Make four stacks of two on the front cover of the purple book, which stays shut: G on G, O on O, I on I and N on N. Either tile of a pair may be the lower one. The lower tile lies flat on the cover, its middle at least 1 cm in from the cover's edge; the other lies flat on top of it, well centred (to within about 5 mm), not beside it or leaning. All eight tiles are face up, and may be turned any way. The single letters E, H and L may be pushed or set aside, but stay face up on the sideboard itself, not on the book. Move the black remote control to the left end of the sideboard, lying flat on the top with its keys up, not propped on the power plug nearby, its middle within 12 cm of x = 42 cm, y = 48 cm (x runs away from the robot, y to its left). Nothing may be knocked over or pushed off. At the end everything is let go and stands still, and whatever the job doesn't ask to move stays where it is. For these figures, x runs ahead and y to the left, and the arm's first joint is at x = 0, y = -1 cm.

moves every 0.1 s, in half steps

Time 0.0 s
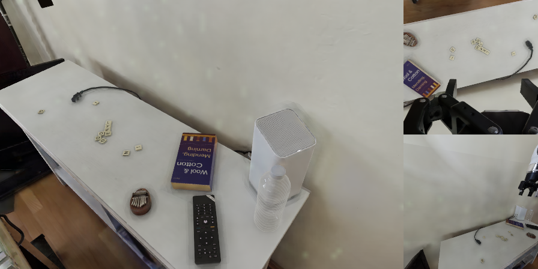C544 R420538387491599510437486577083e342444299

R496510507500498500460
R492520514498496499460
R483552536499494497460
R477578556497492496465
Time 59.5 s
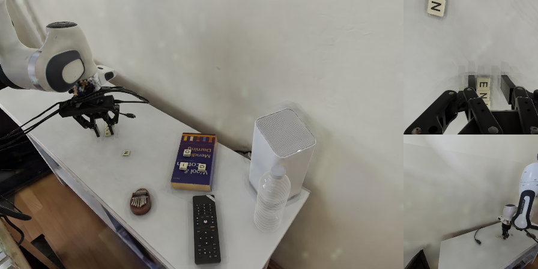C544 R414645406499600499402499479036e397478372

R506512506
R501508503
hold
hold
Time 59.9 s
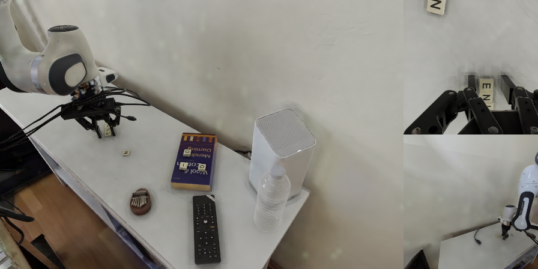C544 R414647406500600499402500480036e397480373

R500496500
R501496498
R501496498
R501496498
R500496500
R500496500
R500496500
R498496499
R500496500500500500463
R498496499500500500463
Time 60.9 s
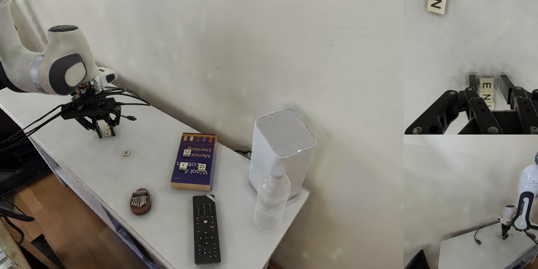C544 R414647406500600499402500480029e397480374

R498496499500500500466
R499496497500500500476
R500484496500500500482
R500474491500500500482
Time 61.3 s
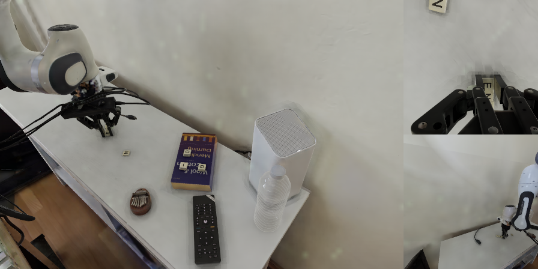C544 R414646407500600500402500480017e397479373

R503474470500500500482
R505476448
R505492444
R504506450
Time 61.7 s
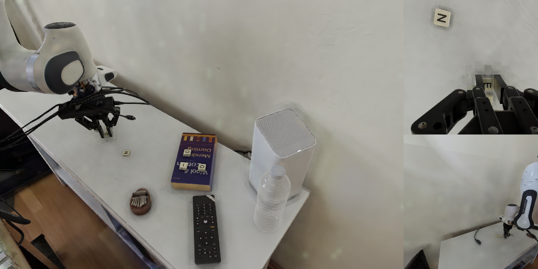C544 R416644402501600499402501480017e396477371

R499514468
R498518483
R496516491
R498516495
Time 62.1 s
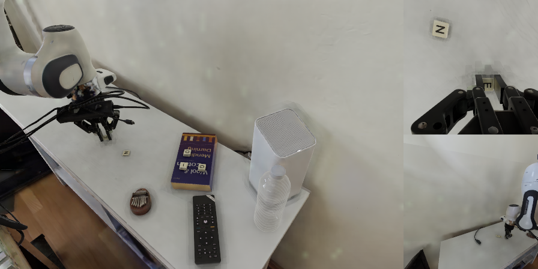C544 R416645400501600499402500481017e397477371

R498514495
R498514495
R500514496
R500514496
R500512496
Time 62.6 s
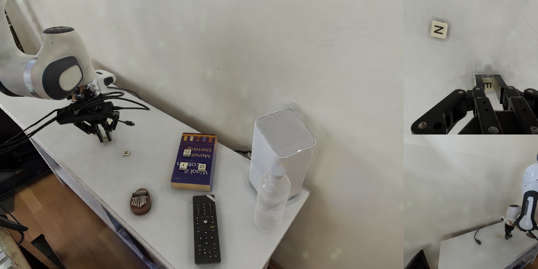C544 R415645399500600499402500480017e397478371

R502510496
R503506499
R504502502
R505500503
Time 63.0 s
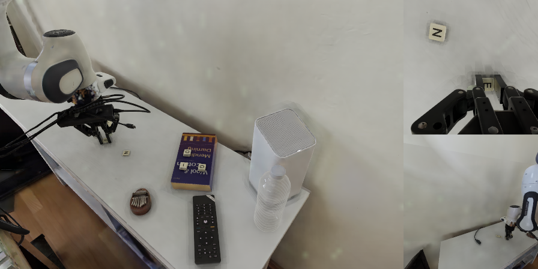C544 R415647398500600500402500479017e398479372

R503498504
R503498504
hold
hold
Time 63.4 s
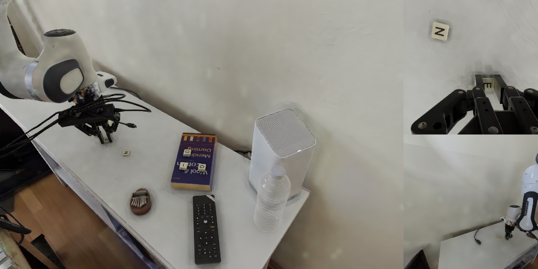C544 R416646399500600500402500479018e398479372

hold
hold
hold
R498500499499500502518
R498500499499500502518
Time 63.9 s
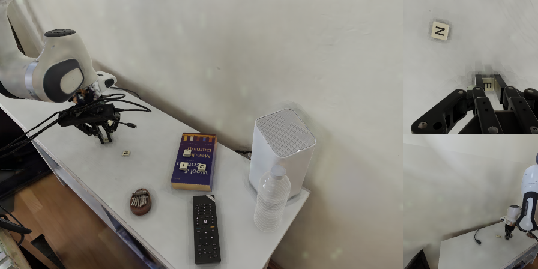C544 R416646399500600500402500480021e398479372

R498500499499500502518
R498498499500500500511
R498486499
R497474501
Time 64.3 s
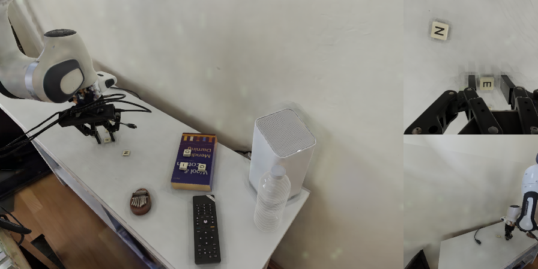C544 R416646399500600500402500480036e399478371

R494466524
R488462548
R485470562
R484480571498500499500
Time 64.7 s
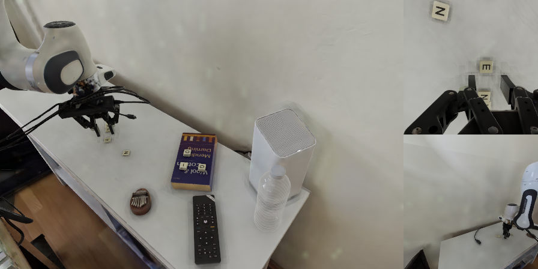C544 R414643406499600501402500478036e397477371

R489500551
R492516532
R494524515
R495530504
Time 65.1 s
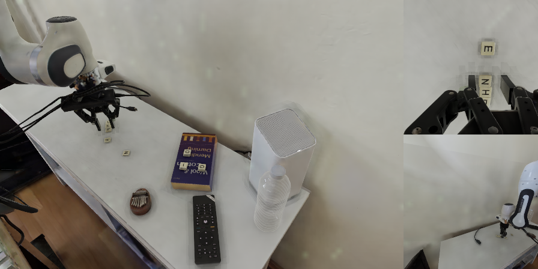C544 R413644411499600501403500477036e396477372

R497526501
R499522502
R500514504
R502510505
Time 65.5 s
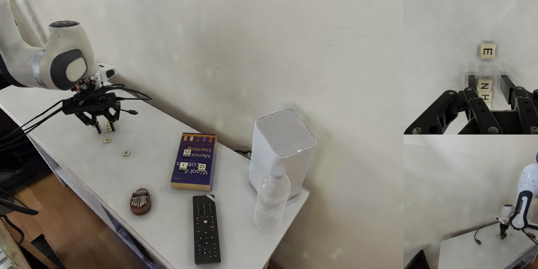C544 R413646411499600500403499477036e397479373

R502506505
R500504504
R500504504
R500504504
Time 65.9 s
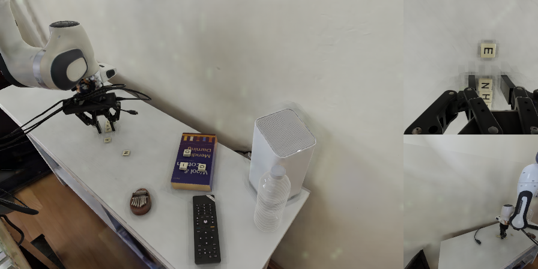C544 R413646411499600500403499478036e397480374

R501504503
R501504503
hold
hold
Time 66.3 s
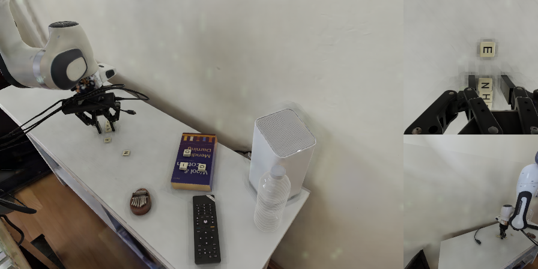C544 R413647411500600499402500479036e396480375

hold
hold
hold
hold
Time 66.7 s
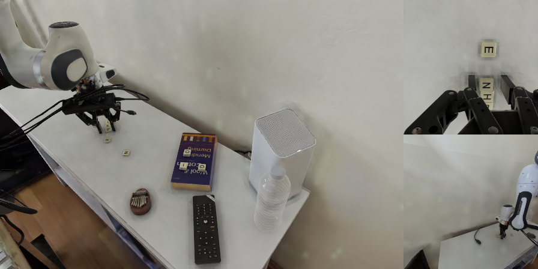C544 R413647411500600500402500479036e396480375

hold
R498500499499498502464
R498500499499498502464
R498500499499498502466
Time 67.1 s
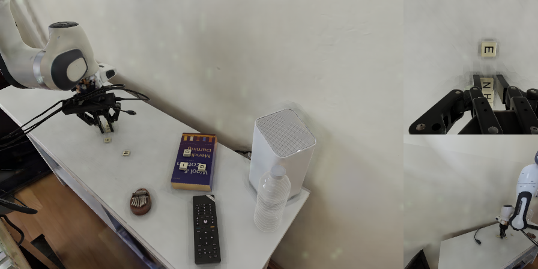C544 R413647411500600500402500479020e396480375

R498498499499498502477
R498484499499498502483
R498470499499498502483
R511436492500502500483
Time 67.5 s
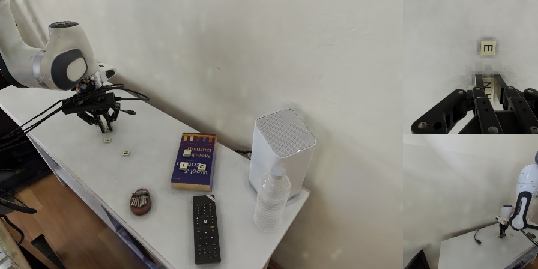C544 R413646412500600501402500479017e396479374

R525402484500504500490
R563396459497506501490
R596400436497510501490
R631426414497512501490
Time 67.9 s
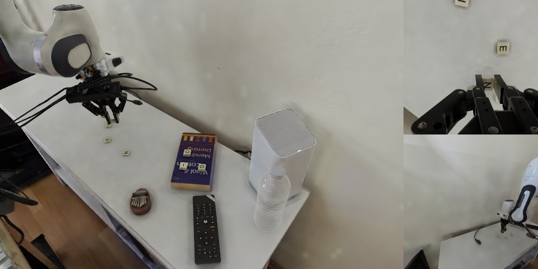C544 R424635410501600501401501484017e399472365

R650454404496514503490
R655476402496514503490
R658488410498516504490
R661492421498516504490
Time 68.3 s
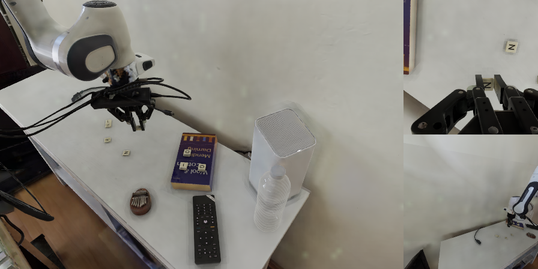C544 R449631394501600500400501494017e408470351

R662498428498516504490
R661504435498514504490
R659508438500514504490
R646512445500514504490
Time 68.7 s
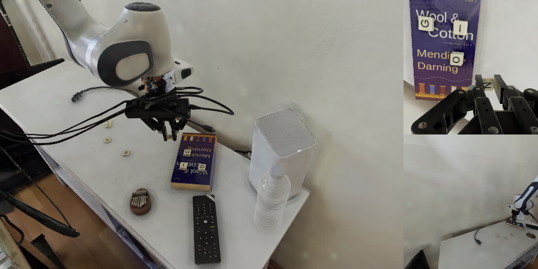C544 R474630381502600500400502503017e416474342

R633516452500514504490
R610526464500512504490
R591534474500510504490
R558544490502506505490
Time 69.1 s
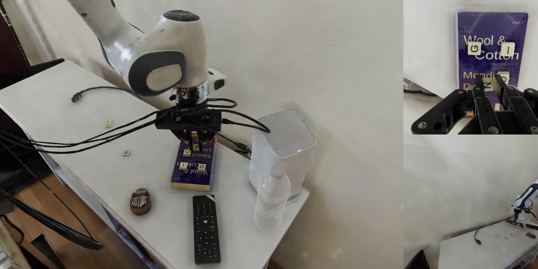C544 R491632374501600500401501511017e422481338

R531550501
R512544507
R504534509
R504518509
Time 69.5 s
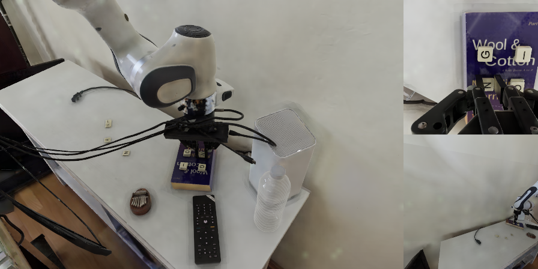C544 R493638373500600500401500512017e426486337

R504508509
R502500508
R501498507
R502498505
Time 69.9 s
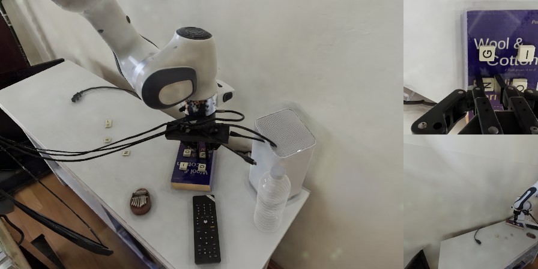C544 R494639373500600500401500512017e426487338

R500500504
hold
hold
hold
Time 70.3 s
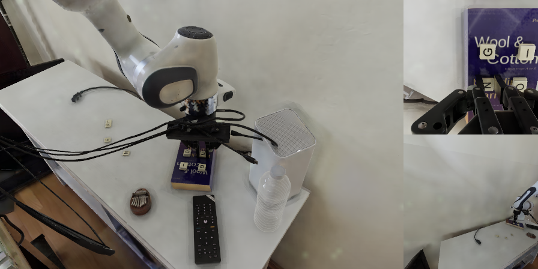C544 R494639374499600500401499511017e426488338

hold
hold
hold
hold
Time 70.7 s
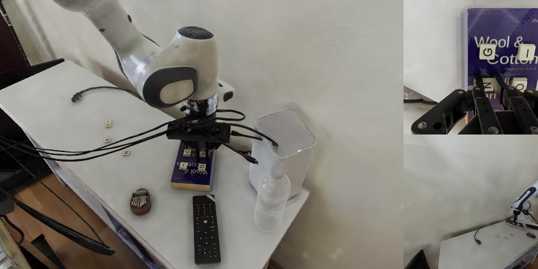C544 R494639374499600500401499511017e426488338

R500498500498502499519
R500498500498502499519
R500498500498502499519
R500498500498502499511
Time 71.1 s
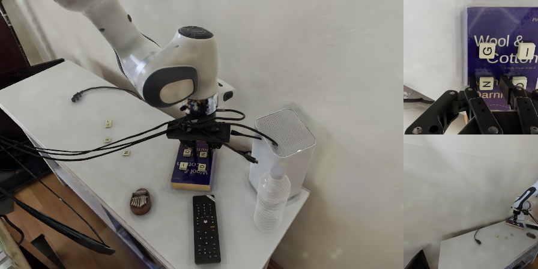C544 R494639374499600500401499511035e426488338

R499484497
R499470497
R472456501498500499500
R442442507
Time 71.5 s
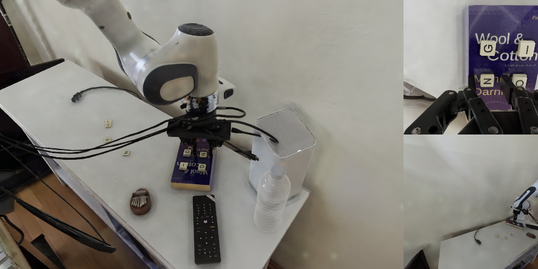C544 R494637375500600500401499511036e425486338

R383448514500498500500
R336456522500496500500
R304466526501496498500
R289472524499494497500
